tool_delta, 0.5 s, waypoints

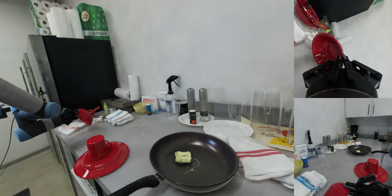R -508 222 833, 55 -4 84, 28 -93 -23, 7. Camera 392, -3 22 98, 99 14 0

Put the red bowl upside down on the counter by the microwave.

R411494396462479452493
